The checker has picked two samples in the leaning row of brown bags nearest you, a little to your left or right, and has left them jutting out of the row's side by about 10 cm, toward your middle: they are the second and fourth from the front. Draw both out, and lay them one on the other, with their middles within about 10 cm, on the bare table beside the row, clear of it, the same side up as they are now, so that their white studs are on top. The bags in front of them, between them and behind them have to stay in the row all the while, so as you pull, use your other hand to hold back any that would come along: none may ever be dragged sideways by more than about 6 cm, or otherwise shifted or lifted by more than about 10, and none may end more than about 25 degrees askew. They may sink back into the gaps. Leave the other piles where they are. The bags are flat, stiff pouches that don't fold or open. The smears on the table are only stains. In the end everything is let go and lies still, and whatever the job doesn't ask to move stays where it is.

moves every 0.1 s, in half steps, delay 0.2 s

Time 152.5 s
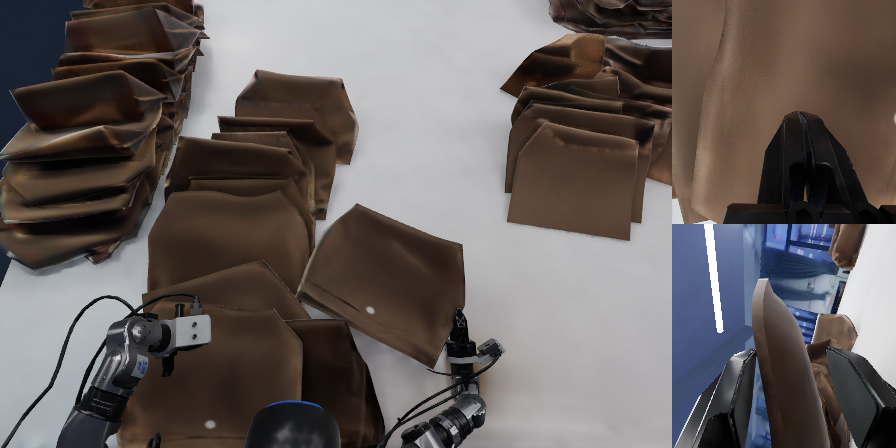C561 R572724318495464593509593536043e546721249 L439709297540590515515510402000e414673245

L519484530507492507500
L512486523505494505500
L512488523507494505500
L516488525507494505500
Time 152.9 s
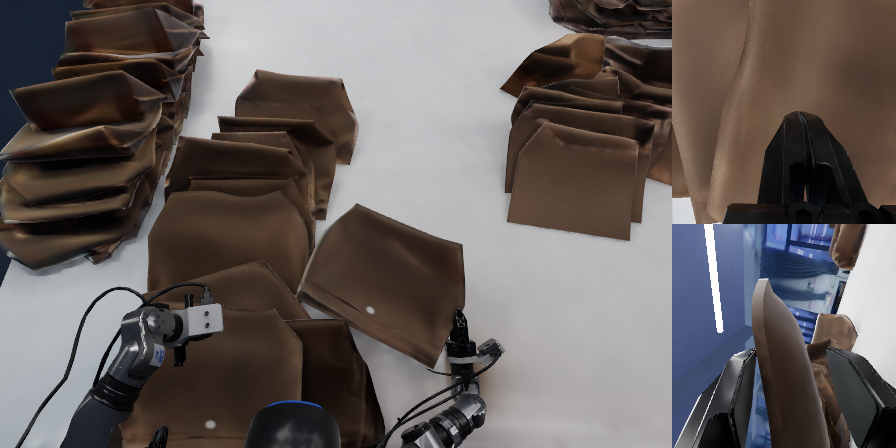C561 R572724318495464593509593536043e546721249 L443708301537591517519511402000e414675251

L523486531509492506500
L521488530507490507500
L519490528507490507500
L521490528507492507500
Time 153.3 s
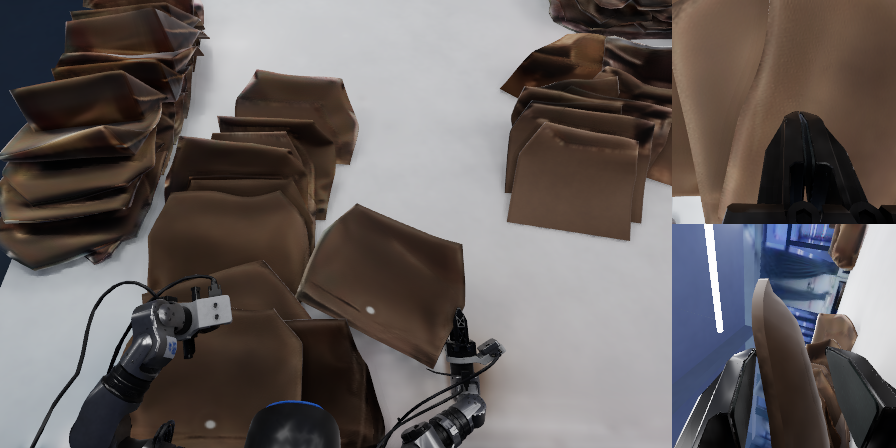C561 R572724318495464593509593536043e546721249 L446707305535592520523513403000e416677256

L519488530507492507500
L514490523507494505500e513486519
L512490525507492503500e513486517
L518496522506492503500
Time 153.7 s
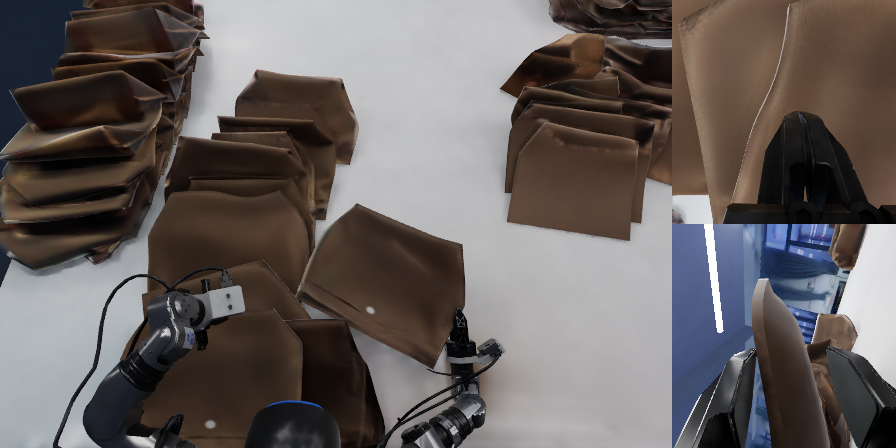C561 R572724318495464593509593536043e546721249 L450706309531592523526515405000e419677262

L525496527506490503500
L525492529507490505500
L522488533509490506500
L520488532509490506500
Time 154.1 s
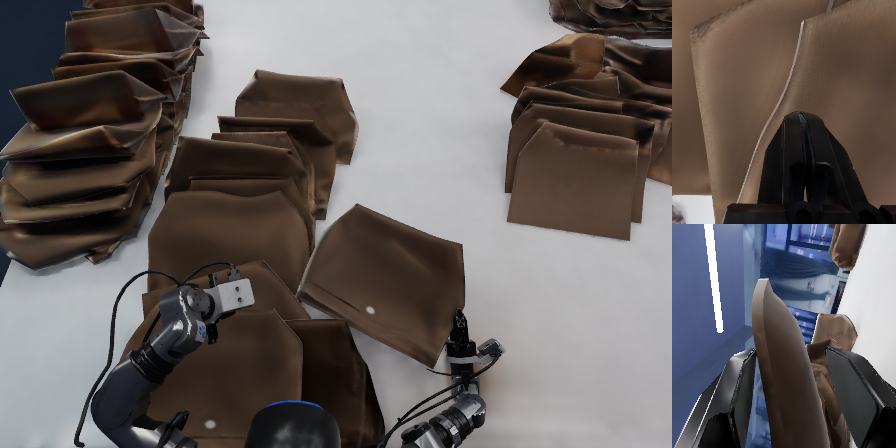C561 R572724318495464593509593536043e546721249 L453706312528593525531516406000e422676266

L520488532509490504500
L516488525509492504500
L518488526509492504500
L519488528509492504500
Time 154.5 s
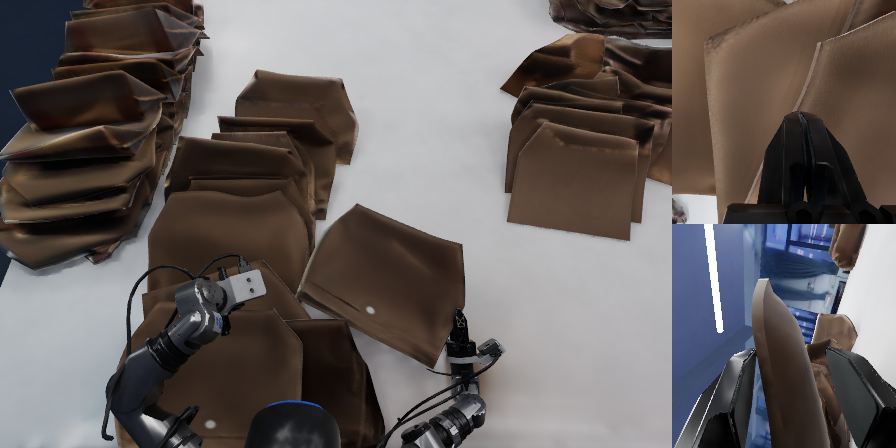C561 R572724318495464593509593536043e546721249 L457707316525593527536517408000e426676271

L525490531509492504500
L522490533510490502500
L524490533510490502500
L524490533510490502500
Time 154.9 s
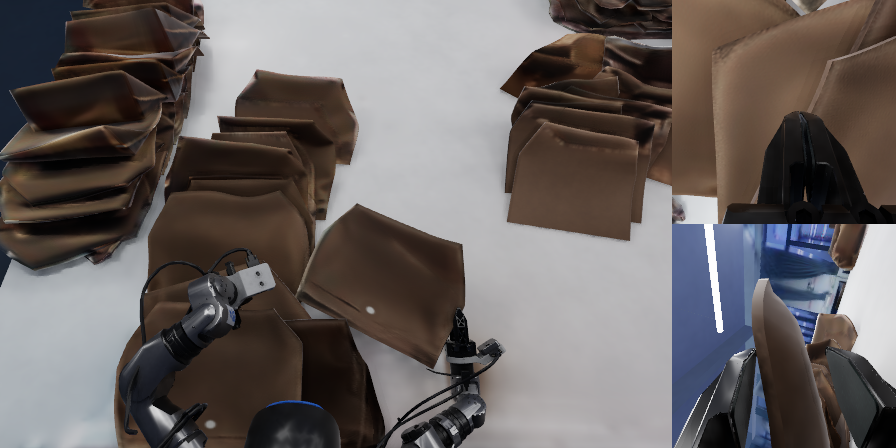C561 R572724318495464593509593536043e546721249 L461707319522593529540518410000e430676274

L524488533509490504500
L518486526509494504500
L518490526508494501500
L517494528508492501500
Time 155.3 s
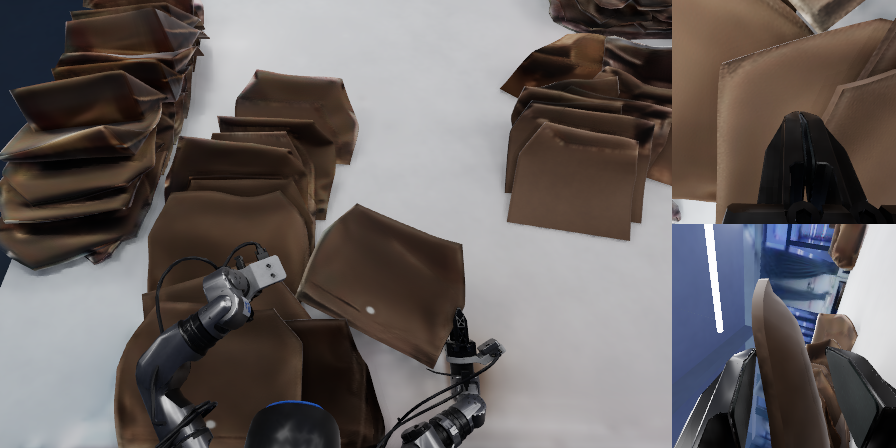C561 R572724318495464593509593536043e546721249 L465709323520593530545519413000e435676278

L525496531508492501500
L523496531508492501500
L523496531506492501500
L521496530506492501500
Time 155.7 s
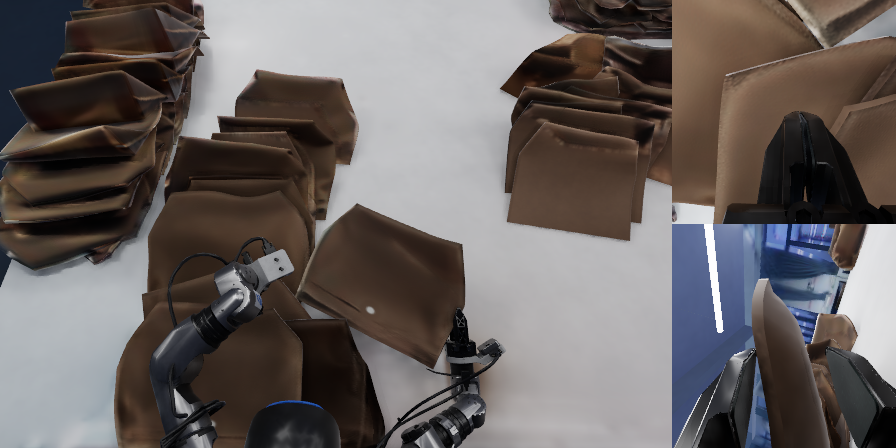C561 R572724318495464593509593536043e546721249 L468710327518593531549519415000e440677281

L521496530508492501500
L518490526510494502500
L516490523508496500500
L516492521508496500500
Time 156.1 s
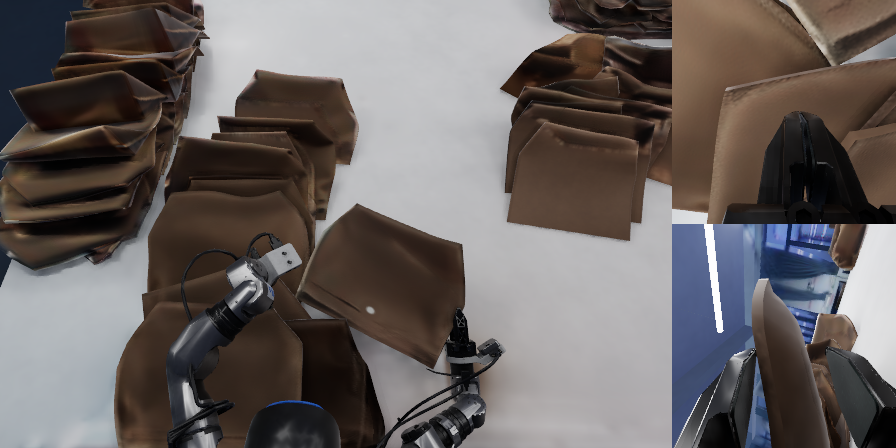C561 R572724318495464593509593536043e546721249 L471713330516594531554518418000e445679283

L518492522508498500500
L517492519506498501500
L517492519506498501500
L515490519508498501500
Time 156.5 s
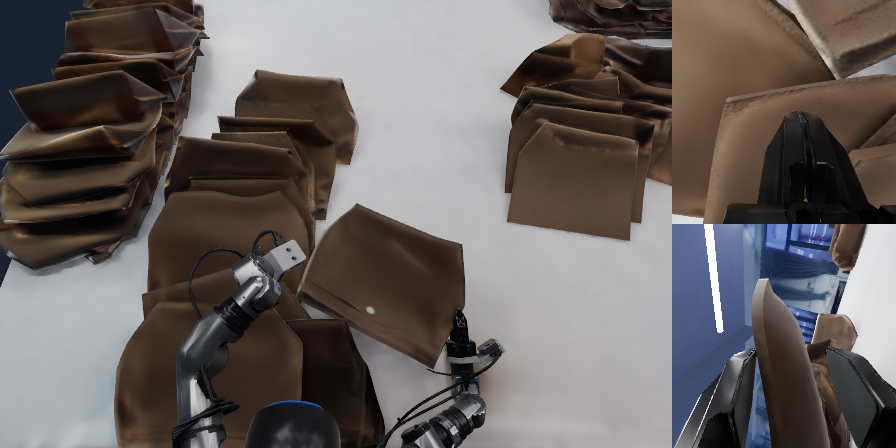C561 R572724318495464593509593536043e546721249 L473715332516594531557517420000e449680284

L513488519510500502500
L513486517508500501500
L513486515508500501500
L512488514508500501500
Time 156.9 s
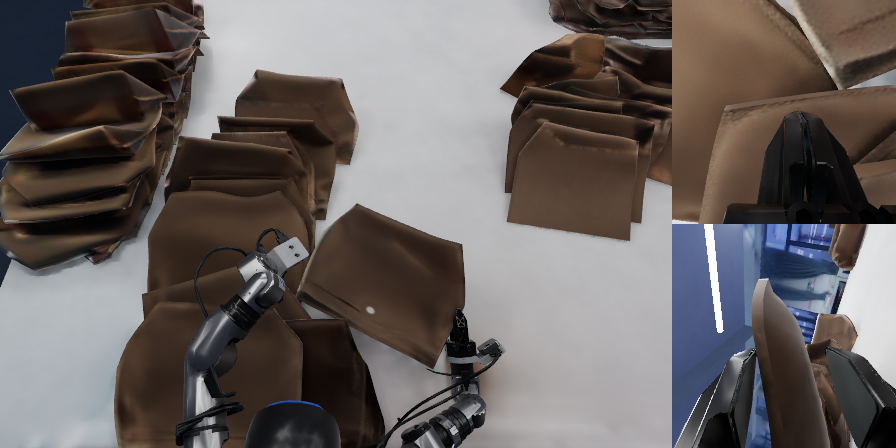C561 R572724318495464593509593536043e546721249 L474717334516594531559516421000e452680284

L511484516508502501500
L513484515508502501500e516484501
L512484514507502503500
L512486510506502503500
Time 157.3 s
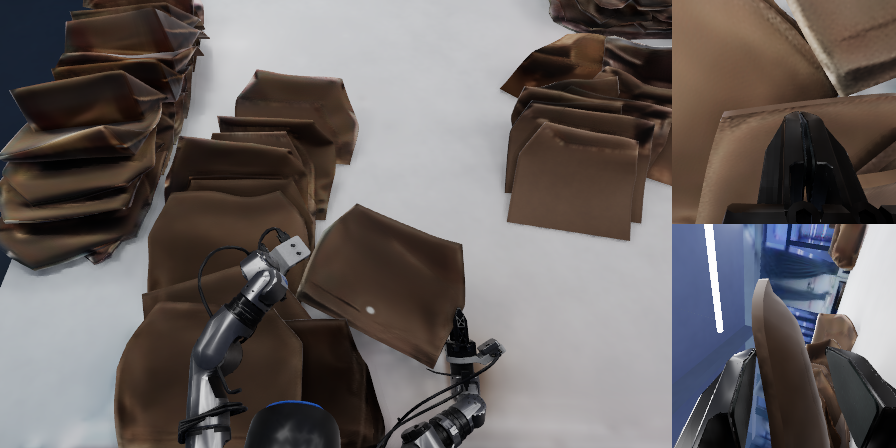C561 R572724318495464593509593536043e546721249 L475718336516594531561516422000e454680285

L512488510506502503500
L512486512507502503500
L514486513507502503500
L514484513507502503500
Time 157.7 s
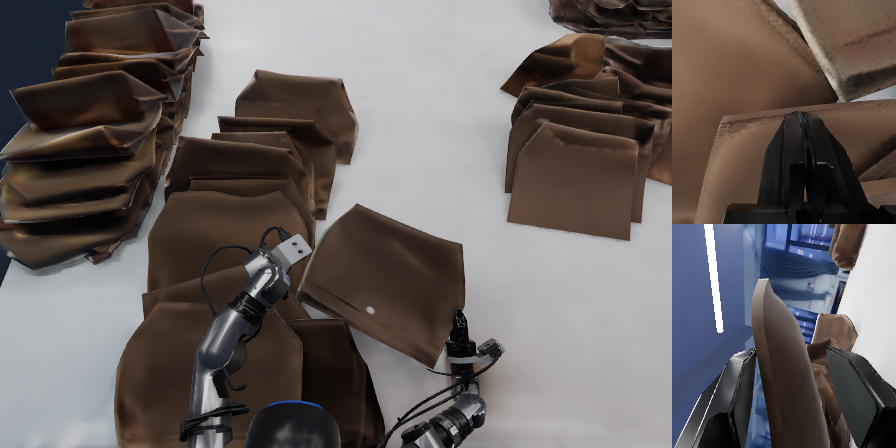C561 R572724318495464593509593536043e546721249 L476718336515594531562515423000e456680285

L512484512508502501500
L510484514507502503500
L510482512507502503500
L508482510507504503500
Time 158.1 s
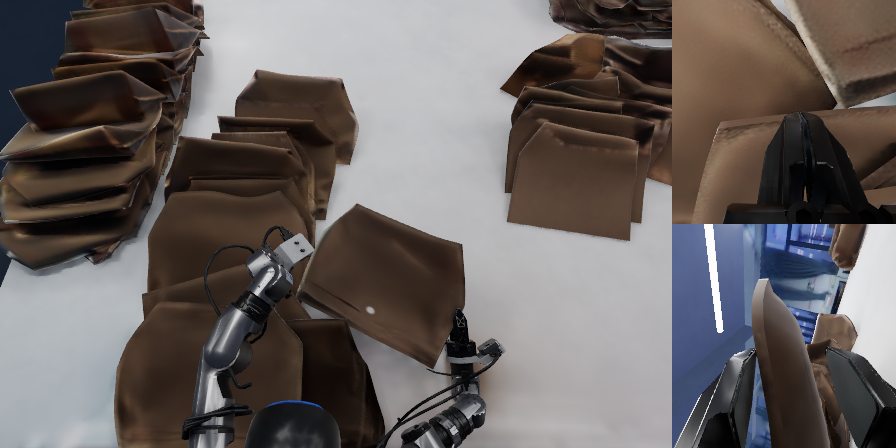C561 R572724318495464593509593536043e546721249 L477719337515594530563514424000e459680285

L504478509509504504500
L506478509509504504500
L507480507507504503500
L507482507507504503500
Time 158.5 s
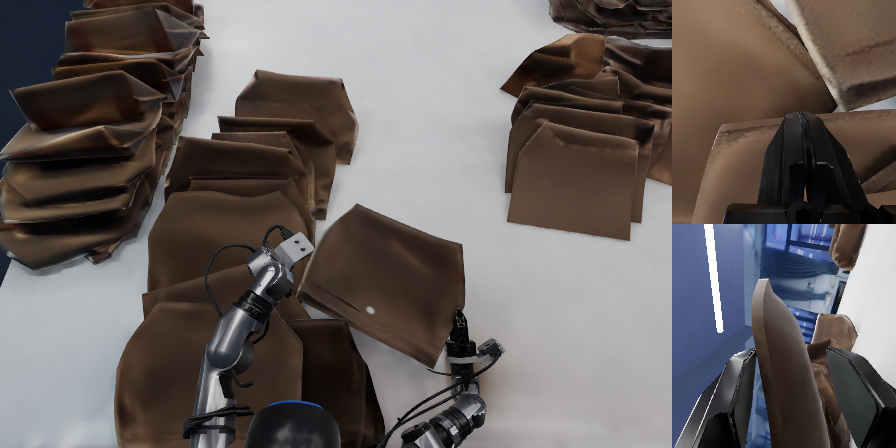C561 R572724318495464593509593536043e546721249 L477719338516594531563515424000e460679285

L505486505506504503500
L503490505504502503500
L502494502
hold
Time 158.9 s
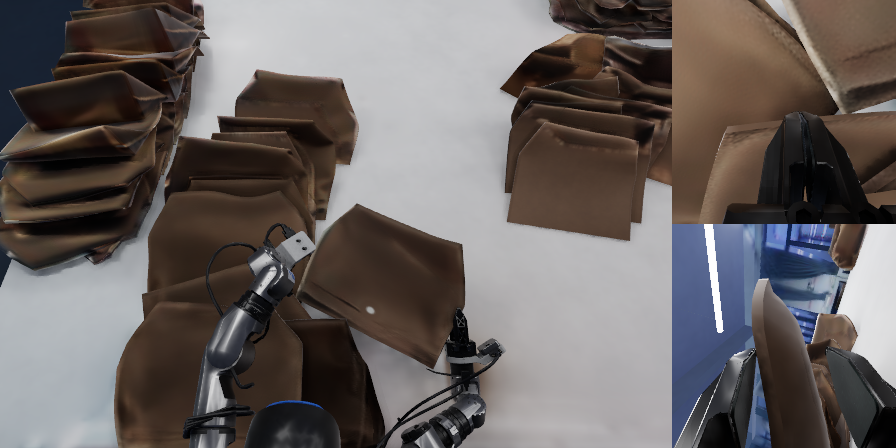C561 R572724318495464593509593536043e546721249 L478718338515593533562517424000e460679285

hold
hold
L498512502
L497524504
L497534506
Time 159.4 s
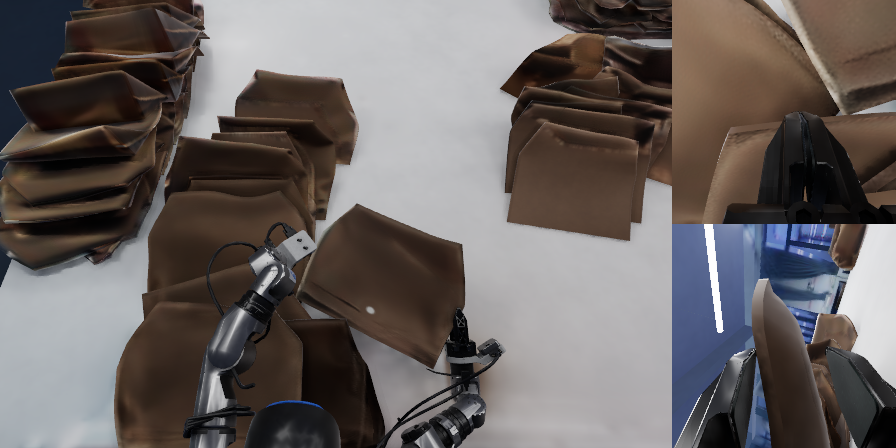C561 R572724318495464593509593536043e546721249 L478717339514593533562518424000e460679285

L499534504
L499526504
L500526502
L498530500
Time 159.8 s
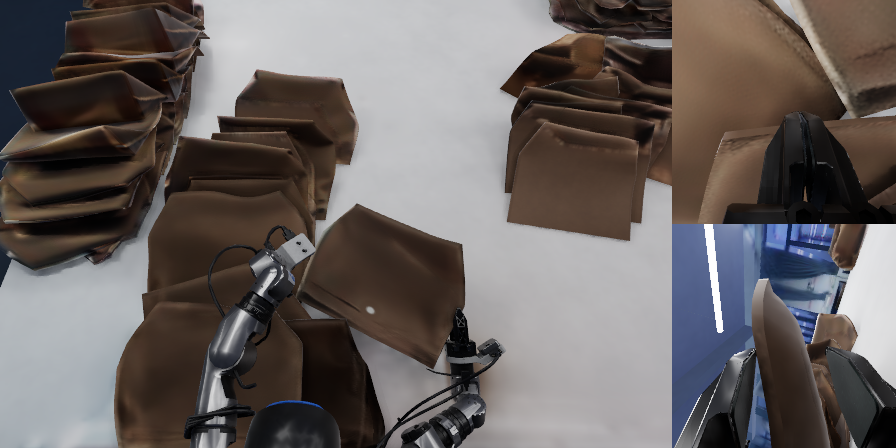C561 R572724318495464593509593536043e546721249 L477722339514593534562518424000e460682285

L496534497
L498532498
R512500500 L500520498
R525500499500502500490 L501512496
